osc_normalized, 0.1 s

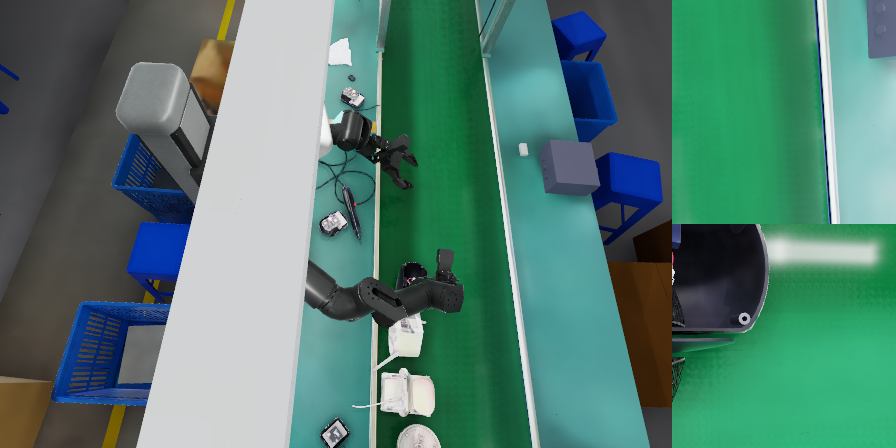R 519 -160 52, -5 38 -93, 100 -4 -7, 18. L 481 223 138, 80 -14 -58, -17 -99 1, 92. Camera 214 -514 1368, -3 39 -92, 100 7 0

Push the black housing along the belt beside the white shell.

[0.000, 0.000, 0.000, 0.000, 0.000, 0.000, 0.99, 0.000, 0.000, 0.000, 0.000, 0.000, 0.000, -1.00]
